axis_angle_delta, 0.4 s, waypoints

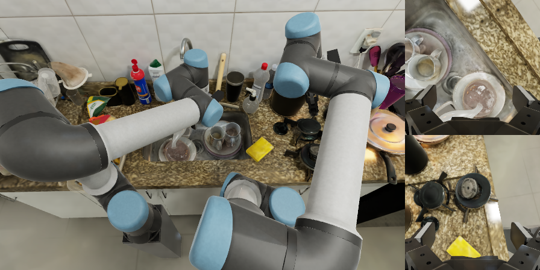R 290 -349 417, -7 -43 -90, -99 16 0, 85. L 360 12 231, -14 -5 -99, -77 63 8, 85. Camera -177 18 998, 52 -1 -85, -2 -100 0

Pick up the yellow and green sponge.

right position: -0.1 -0.1 0.0; rotation: -0.46 -0.05 -0.88 0.9
left position: 0.8 -14.3 -6.7; rotation: -0.10 0.05 -0.99 44.7
